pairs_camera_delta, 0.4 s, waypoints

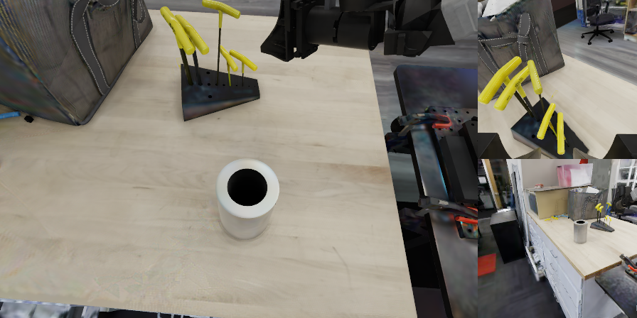R 65 -220 557, -73 -34 59, 67 -53 52, 39. Camera 574, 1 -46 -89

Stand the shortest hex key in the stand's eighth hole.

position x=+1 y=-1 z=-1 rotation rx=-0.1 ry=-0.2 rz=+0.2 grip=+1
